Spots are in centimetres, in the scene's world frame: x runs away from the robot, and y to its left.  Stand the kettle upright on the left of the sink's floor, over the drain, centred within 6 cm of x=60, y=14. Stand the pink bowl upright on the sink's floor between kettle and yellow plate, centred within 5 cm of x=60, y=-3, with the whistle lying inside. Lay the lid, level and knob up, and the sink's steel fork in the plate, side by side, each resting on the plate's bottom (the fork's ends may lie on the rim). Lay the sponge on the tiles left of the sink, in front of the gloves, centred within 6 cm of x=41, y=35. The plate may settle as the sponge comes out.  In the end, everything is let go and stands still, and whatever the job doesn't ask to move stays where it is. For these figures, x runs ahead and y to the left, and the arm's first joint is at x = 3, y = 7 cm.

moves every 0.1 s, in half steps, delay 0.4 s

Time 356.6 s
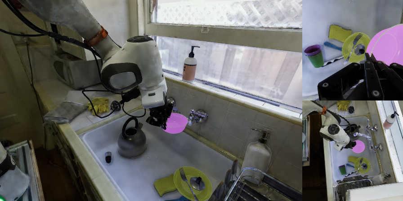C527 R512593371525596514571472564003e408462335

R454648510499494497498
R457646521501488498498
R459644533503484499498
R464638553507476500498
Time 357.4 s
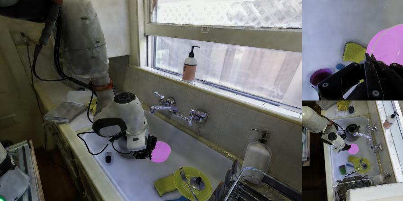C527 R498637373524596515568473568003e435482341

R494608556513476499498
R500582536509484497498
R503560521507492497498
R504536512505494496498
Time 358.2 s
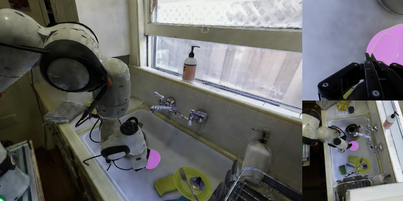C527 R491670388515595526554470579003e454512341

R495506504
R493504503503496499524
R492504502503496499524
R492504502503496499523
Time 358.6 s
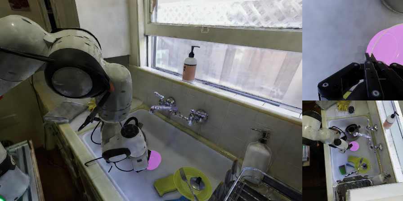C527 R492672389516595527553469579003e455515341

R492502502503496499513
R494498501
R497494501
R499492502
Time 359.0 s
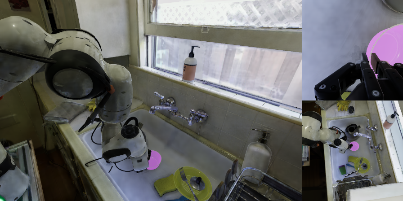C527 R492673389516595527553469579018e455516341

R497494501
R494496501
R494496498
R494496498
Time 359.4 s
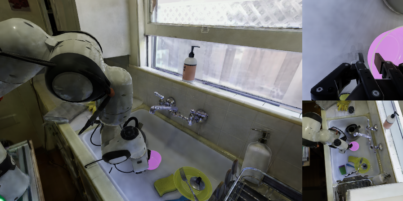C527 R492673389516595528551468580027e456517340

R495498497
R497498498
R498496499
R499496497
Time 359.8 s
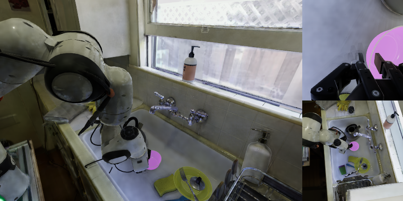C527 R492673390516594529551467579027e456517340

R501496498
R501496498
R501496498
R501496498
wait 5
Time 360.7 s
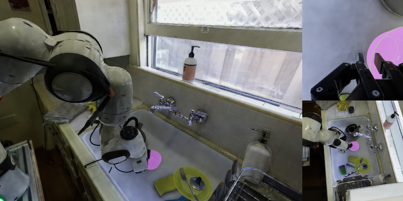C527 R492673390516594529551467579027e456516340

hold
R492468490
R483434482499504502500
R447422493496516507506
R412418508492530512506
R377438533487542515513
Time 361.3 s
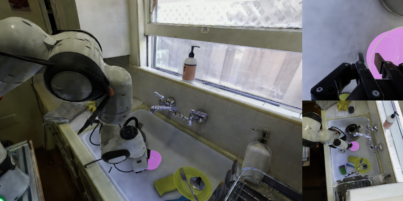C527 R492672389516594529551467579027e455515340

R356456553485550519507
R349470563482554519514
R355478561482556517507
R362482554481558518514
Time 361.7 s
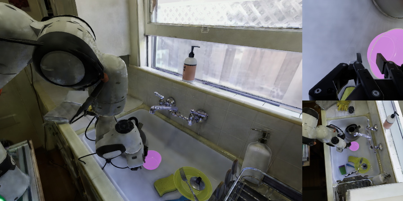C527 R485664388515596526558471576034e451507342

R366484552482558519507
R372490551482558519514
R375496553483556518510
R408516544488544514509
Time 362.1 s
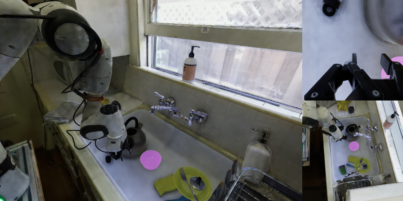C527 R462661397509598515578483560049e439498362

R439536536492532509500
R477536523497522505500
R505534511498516503500
R514530507499510502500
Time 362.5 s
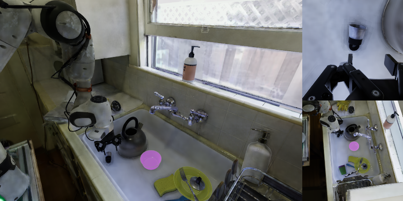C527 R441660404502600504592497538062e423494378

R515524510499508502500
R510520514502506501500
R506518516
R504516515
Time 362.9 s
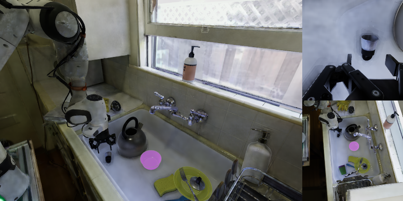C527 R434662407500600502595500530065e417494383

R501514510
R498508506
R498504503
hold
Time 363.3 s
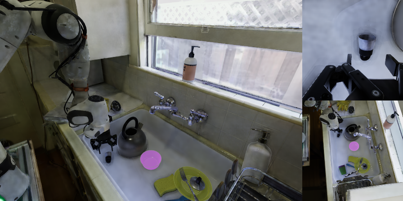C527 R435663407500600502596500528065e417496384

R500496500
R501494498
R501494498
R501494498
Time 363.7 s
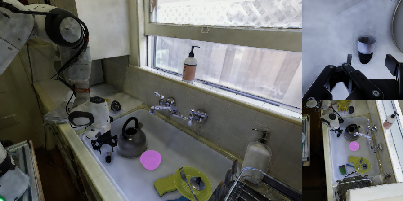C527 R435665408499600502596500527065e418498385

R501494498
R501494498
R501494498
R501494498
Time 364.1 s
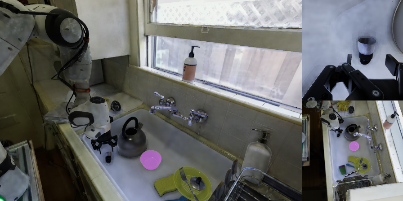C527 R435665408499600502596501527065e418498385

R501494498
R499494497
R499496497
R498496496
R498498496
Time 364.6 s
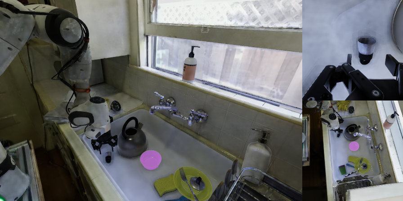C527 R435665408499600502596500527065e418498385

R498498496
hold
hold
hold
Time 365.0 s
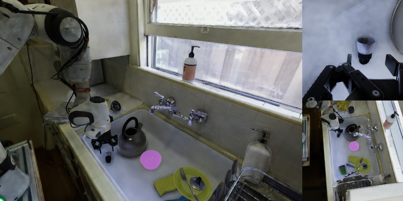C527 R436664408499600502596500527065e418497384

hold
hold
R503524507
R505548511
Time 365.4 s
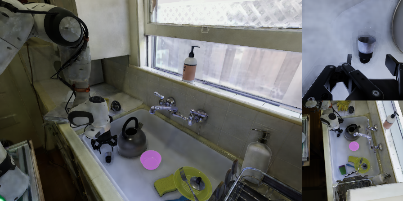C527 R435664408499600502596500528065e418497385

R507566512
R508582513
R509584511
R509582511
R508568513
R508558513
R508546513
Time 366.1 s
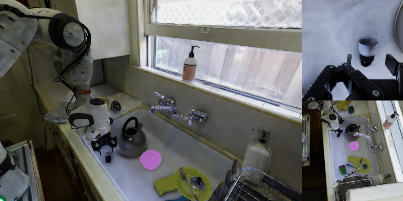C527 R435668408499600502596500527065e420501386

R507538512
R507532512500496500460
R506528509500496500460
R506524509500496500460
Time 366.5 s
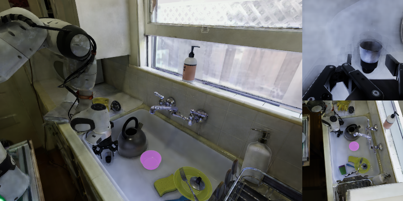C527 R435675408499600501596500526065e423508387

R506524506500496500460
R506524506500496500460
R504524505500496500462
R505524503500498500462
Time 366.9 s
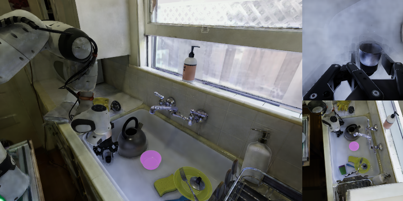C527 R436676409499600502596500526048e423509388

R503524502500500500462
R503524502
R503524502
R503524502
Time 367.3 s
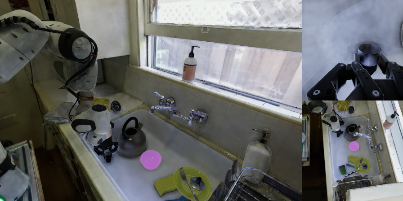C527 R436677409499600502596500528039e423509388

R503524502
R508498496
R511472491
R516444484
R517418478
R513406473
R506402470
R498424474
R491448477
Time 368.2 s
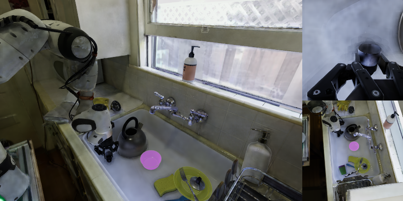C527 R437675409500600502596499528039e423508387

R489468481
R488480482
R490486486
R491486489
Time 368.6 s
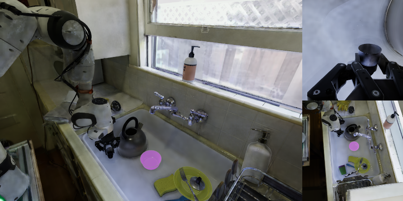C527 R440665408501600503596498527039e421499384

R494486491
R496488495
R498490499
R500496500
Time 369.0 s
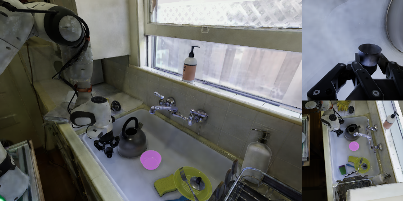C527 R439663406500600502596499528039e420496383

hold
hold
R500504500
R500504500
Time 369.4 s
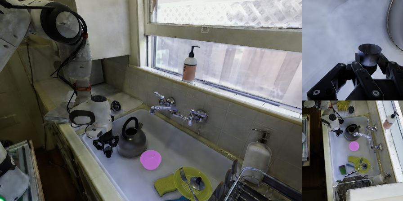C527 R439662406499600502596500528039e419495382

R500504500
R500504500
R500504500
R501504503
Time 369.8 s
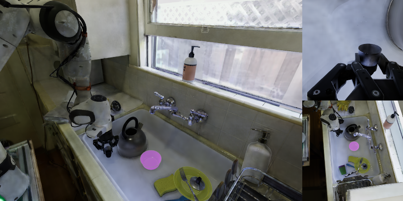C527 R439661406499600502596500528039e418494382

R502504501
R502504501
R502504501
R502504501
R502504501
R502504501
R501504503
R502502504
R502502504
R502502504
R502500504
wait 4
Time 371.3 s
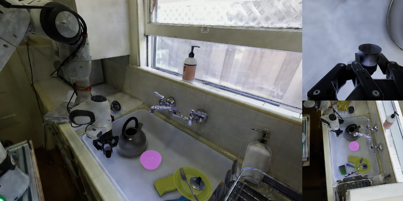C527 R438662405499600502596500528039e418494382

hold
R539500495506506499490
R576498491511514498490
R621498485517520497490
R649498482521524497490
R665498481524522500490
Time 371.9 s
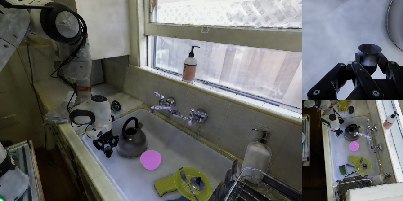C527 R439662406499600502596500528039e420495381

R665500484526522498490
R662500489526520498490
R654502493526520498490
R647508500526518498490
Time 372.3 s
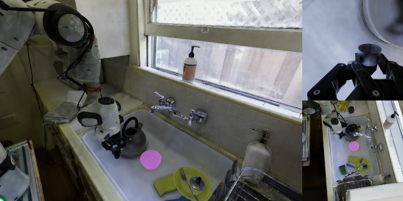C527 R455661404502600508599497515039e429496374

R645514503526518498490
R615538515520512499490
R588560523517506500490
R549568531512500501490
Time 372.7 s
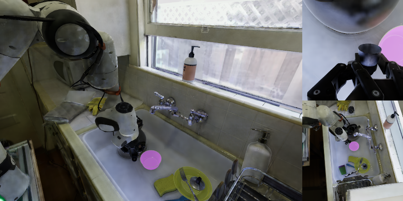C527 R480660399507598519600493499039e443500358

R524566533507496500490
R512552529506494499490
R510538524504492498490
R512524518502492497490
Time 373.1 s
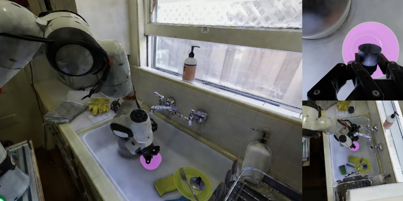C527 R497663399510596527599493488039e450507350

R513514513502492497490
R510508509501492496490
R509506508501492496490
R506504506499492497514
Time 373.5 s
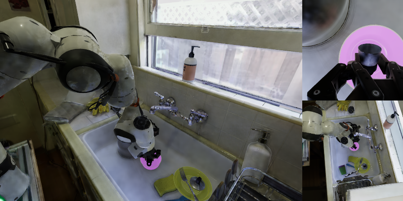C527 R498671402509595529599494487039e453515350

R505502503499492497512
R505502503499492497512
R504502501499492497506
R506502499499492497500
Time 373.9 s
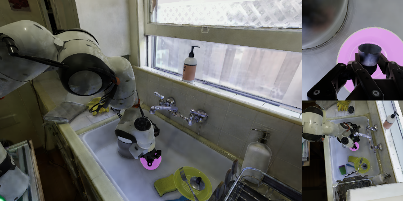C527 R499673403509595529599494487039e453517350

R504502498499494497500
R502502497
R502502497
hold
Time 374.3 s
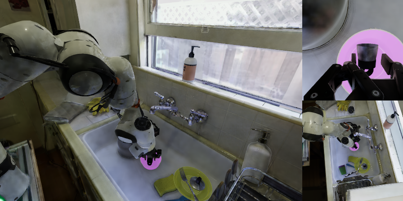C527 R499673404509595529599494488051e453518351

hold
hold
hold
hold
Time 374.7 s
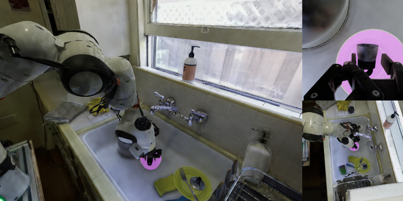C527 R499673403510595529599493491051e453518351

hold
hold
hold
R495464489500498500500
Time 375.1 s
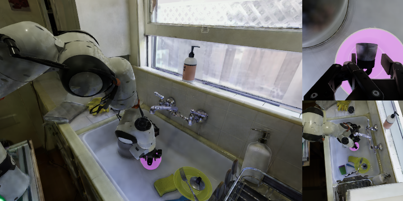C527 R500673403510595529599493491051e453518350

R491430477
R489414459498474499500
R485406439495452497500
R481424432491436499507
R477446427488428499507
R477468427488424499510
R480484433487422498500
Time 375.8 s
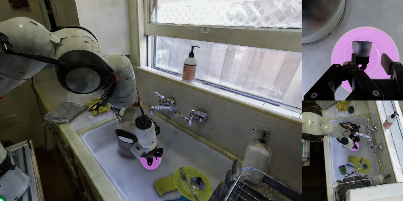C527 R502668401511595529599490496051e453514348

R484490438487422498507
R490492440487422498500
R498490446488422497506
R509488448488422497500
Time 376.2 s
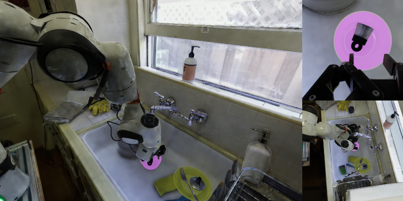C527 R502662392504596528594487532060e452506342

R516488451488424497507
R521488451488424497500
R524486454488424497507
R526488455488422497500
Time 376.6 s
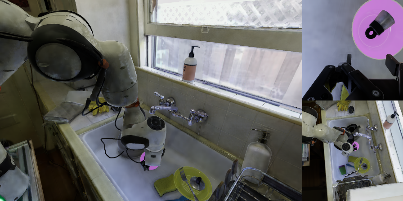C527 R502664384497597523574486566067e452505340

R530488455488422497506
R533490455488422497500
R535494456488424497507
R536498457486424496500
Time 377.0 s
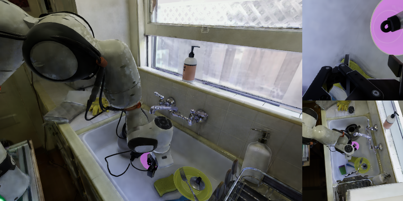C527 R505664378494599516542488590074e452505338

R536508457487424494507
R536516457487424494500
R530532462489434498505
R526544469491446499500
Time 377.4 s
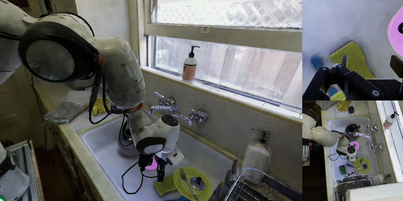C527 R510662372493599508503492600081e453506337

R519536479493466500500e510536514
R512524489494480501500e506524516
R511510495494490501500
R509500501496496499500
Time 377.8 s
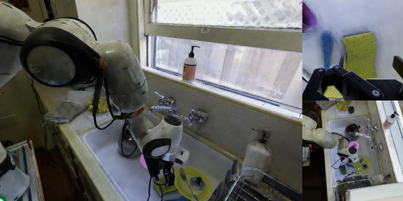C527 R515665366495600501467497594087e454508336

R508496503
R504494501
R503494499
R500496500
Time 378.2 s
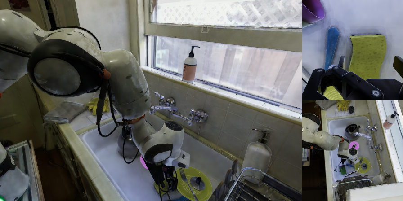C527 R516669364495600499457498590088e455513336

R498496499
R497496498
R497496498
R497496498
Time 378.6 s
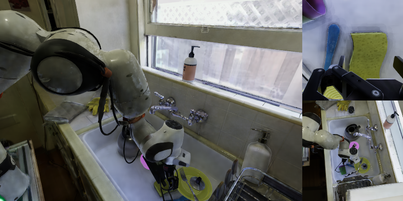C527 R517669364496600498455500589088e455513337

R498496499
R497496501
R497496501
R497496501
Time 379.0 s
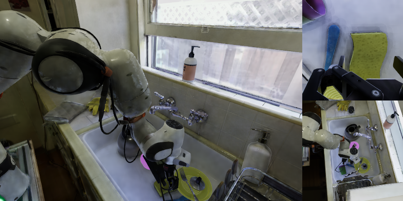C527 R517669364496600497456500590088e455513338

R497496501
hold
hold
R497500501
R496500499
R496500499
R497500501
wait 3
R501512503
R502528504
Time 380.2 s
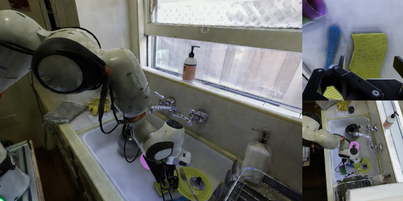C527 R517669364495600497456500590088e455513338

R501540506
R501550506
R504554505
R510552507
R517546507
R523542506
R524538504
R524534504
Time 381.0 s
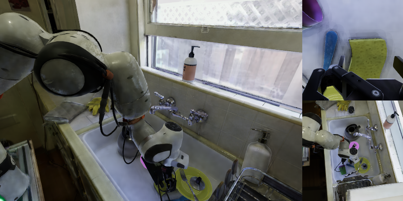C527 R514672364493600497456500590088e455514338

R524530504
R524528504
R524526504501500496460
R522526503501500496460
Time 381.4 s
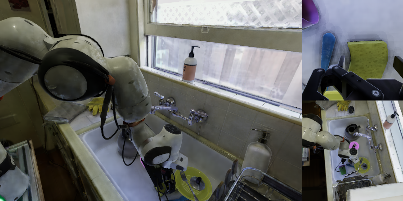C527 R513675364493600497456499590088e456517338

R521524505501500496460
R518522502501500496460
R513518502501500496460
R511518502501500496460
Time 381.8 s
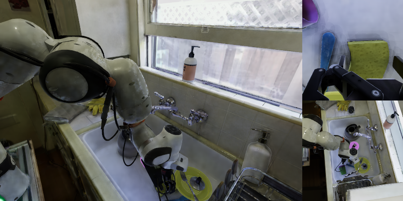C527 R514676364493600498456499590081e456518338

R511516502499500497460
R509516501499500497460
R509516501
R509516501
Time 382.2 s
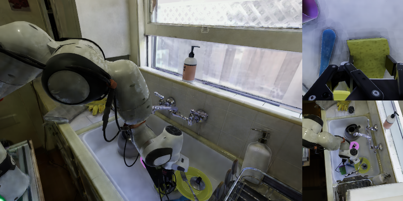C527 R515677364494600497456500590059e457519339

R509516501
R508516503
R483512493
R457508485
